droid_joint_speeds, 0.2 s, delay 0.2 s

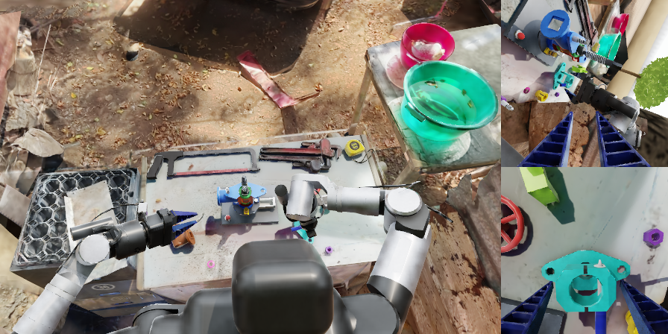R joints -80 -53 82 -106 -72 83 61, 346 -185 76, 6 -26 -96, -97 -25 0, 83. L joints 25 82 20 -128 138 40 51, 315 181 285, 42 -79 -45, 48 -23 85, 30. Camera 18 17 1204, 44 -1 -90, -6 -100 -2

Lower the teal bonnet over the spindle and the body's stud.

[0.00, 0.01, 0.00, 0.01, 0.01, 0.01, 0.00, 0.52, 0.00, 0.00, 0.00, 0.00, 0.00, 0.00, 0.00, 0.70]
